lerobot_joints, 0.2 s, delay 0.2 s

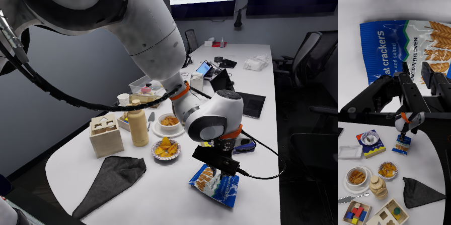R joints -27 42 -9 -113 16 155 -37, 472 -368 74, 0 0 -100, 22 97 0, 25. Camera 22 -399 620, 77 38 -52, 41 -91 -6
{"j1.pos": -27.5, "j2.pos": 41.6, "j3.pos": -9.3, "j4.pos": -113.1, "j5.pos": 16.1, "j6.pos": 154.7, "j7.pos": -37.1, "grip.pos": 29}

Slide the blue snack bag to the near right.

{"j1.pos": -27.6, "j2.pos": 46.0, "j3.pos": -8.3, "j4.pos": -111.9, "j5.pos": 16.5, "j6.pos": 157.7, "j7.pos": -38.0, "grip.pos": 29}
